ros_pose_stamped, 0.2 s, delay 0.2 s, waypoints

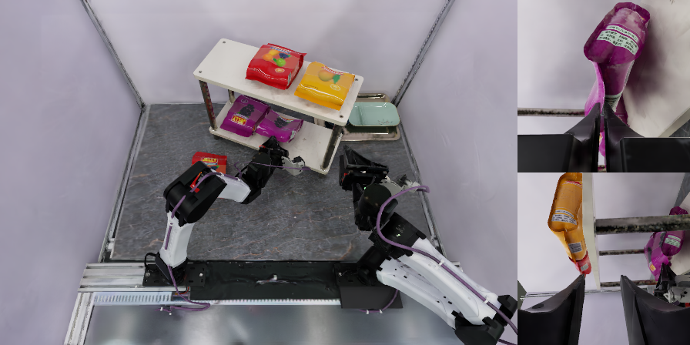R 255 -209 326, 99 -10 -5, -5 1 -100, 39. L 442 -21 145, 88 -47 -9, -18 -15 -97, 2. Camera -167 11 973, 50 2 -87, 0 -100 -3
right_pose: {position: {x: 0.2546, y: -0.2088, z: 0.3262}, orientation: {x: -0.482, y: 0.539, z: -0.511, w: 0.464}}
right_gripper: {position: 0.0391}
left_pose: {position: {x: 0.4415, y: -0.0215, z: 0.1451}, orientation: {x: -0.446, y: 0.589, z: -0.613, w: 0.280}}
left_gripper: {position: 0.0015}

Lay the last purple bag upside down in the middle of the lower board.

right_pose: {position: {x: 0.2549, y: -0.2086, z: 0.3268}, orientation: {x: -0.483, y: 0.542, z: -0.510, w: 0.461}}
right_gripper: {position: 0.0399}
left_pose: {position: {x: 0.4404, y: -0.0163, z: 0.1031}, orientation: {x: -0.450, y: 0.598, z: -0.602, w: 0.279}}
left_gripper: {position: 0.0000}
